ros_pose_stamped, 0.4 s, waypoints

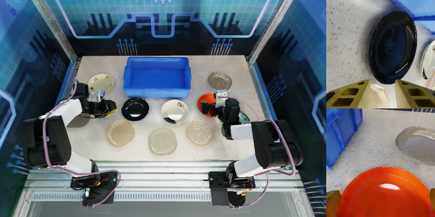R 379 -260 74, 89 16 -42, 19 -98 3, 96. L 321 246 78, 34 -59 -73, 20 -72 67, 28. Camera -113 0 846, 50 0 -87, 0 -100 0
right_pose: {position: {x: 0.3787, y: -0.2597, z: 0.0741}, orientation: {x: -0.838, y: -0.091, z: -0.537, w: 0.039}}
right_gripper: {position: 0.0962}
left_pose: {position: {x: 0.3206, y: 0.2457, z: 0.0775}, orientation: {x: 0.918, y: 0.154, z: 0.128, w: 0.341}}
left_gripper: {position: 0.0284}

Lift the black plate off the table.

left_pose: {position: {x: 0.3388, y: 0.2309, z: 0.0257}, orientation: {x: 0.928, y: 0.150, z: 0.048, w: 0.337}}
left_gripper: {position: 0.0281}
